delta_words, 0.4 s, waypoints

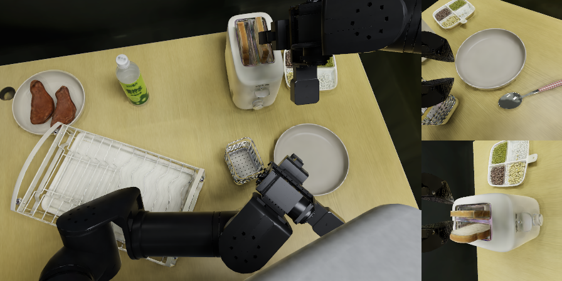R 149 624 472, -8 82 57, -99 -1 -14, 28. L 181 736 180, 25 89 38, -63 45 -63, 25. Camera 884, 0 95 32, 100 0 0

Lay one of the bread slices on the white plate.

R left 8 down 52 away 36 tipright 1 close 1 L left 71 up 19 away 40 tipnear 6 ccw 29 tipright 22 open 1
